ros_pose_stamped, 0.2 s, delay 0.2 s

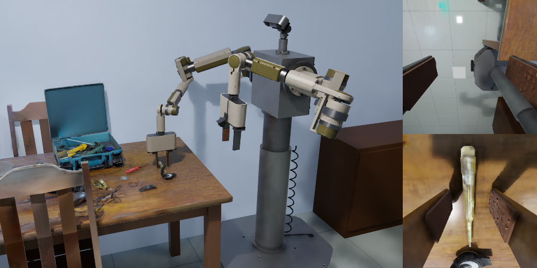R 537 -219 20, 0 -1 -100, -100 1 0, 44. L 419 368 341, 2 -2 -100, 1 -100 2, 84. Camera 991 1613 872, -32 -88 -34, -94 34 0
right_pose: {position: {x: 0.5366, y: -0.2189, z: 0.0199}, orientation: {x: 0.702, y: -0.712, z: 0.003, w: 0.006}}
right_gripper: {position: 0.0442}
left_pose: {position: {x: 0.4187, y: 0.3680, z: 0.3414}, orientation: {x: 1.000, y: 0.004, z: 0.011, w: 0.009}}
left_gripper: {position: 0.0840}

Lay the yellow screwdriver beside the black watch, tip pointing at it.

right_pose: {position: {x: 0.5388, y: -0.2404, z: 0.0975}, orientation: {x: 0.703, y: -0.711, z: 0.004, w: 0.003}}
right_gripper: {position: 0.0839}
